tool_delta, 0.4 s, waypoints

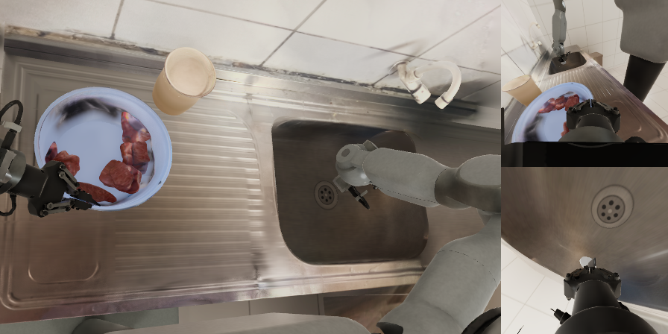R 901 933 336, 78 61 13, -44 39 81, 6. L 106 812 155, 82 57 -10, -22 14 -97, 5. Camera 1020, 44 85 28, 89 -46 0

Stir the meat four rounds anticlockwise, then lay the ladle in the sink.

R519505505500500500494 L500500500500500499495
